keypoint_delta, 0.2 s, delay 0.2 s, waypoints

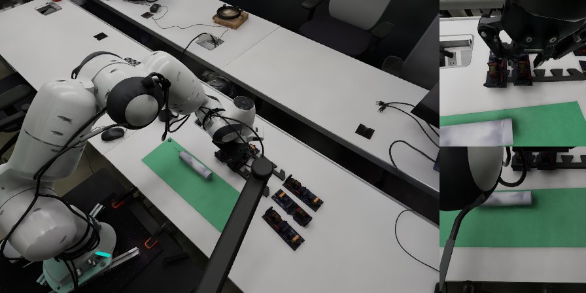R 83 919 578, 1 100 0, 68 0 -73, 55. Camera 977, 0 82 57, 100 0 0

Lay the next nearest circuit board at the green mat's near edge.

R508450471507501519501499477
